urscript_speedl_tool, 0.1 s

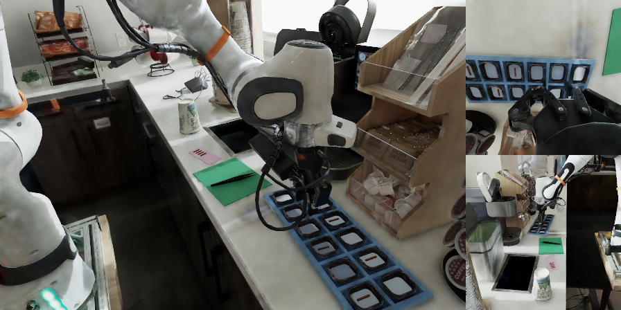R 125 431 524, 4 100 3, -33 -2 94, 50. Camera 468, -4 49 87, 100 9 0

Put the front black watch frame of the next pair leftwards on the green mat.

speedl(in_tool([0.018, 0.014, 0.025, -0.01, 0.06, -0.03]), a=5)
rq_move(110)
